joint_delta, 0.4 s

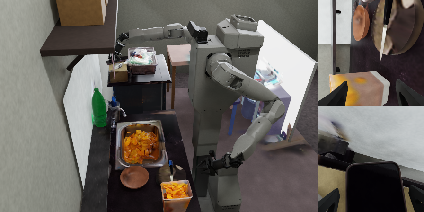R joints -74 -76 78 77 -67 -46 25, 691 -565 426, 56 19 -81, 31 -95 -1, 88. L joints -59 -1 40 -116 -61 -45 8, 151 456 168, 87 -18 -46, -48 -10 -87, 63. Camera 509 1586 1419, -8 -82 -56, -100 10 0

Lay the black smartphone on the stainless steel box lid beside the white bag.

R472464480555494450499502 L500500500500500500500499
